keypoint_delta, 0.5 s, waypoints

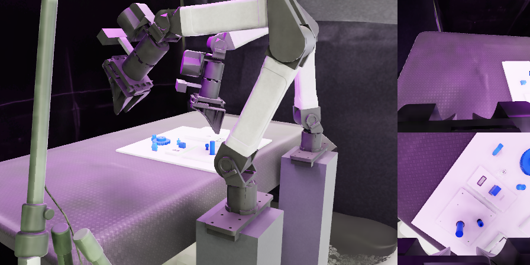R 54 288 1151, -18 98 -3, -11 1 99, 45. L -181 183 919, -63 67 40, 53 -1 85, 28. Camera 382, 0 25 97, 100 0 0

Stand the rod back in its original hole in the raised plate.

R477542489524504508520503499 L500500500498500496502500504
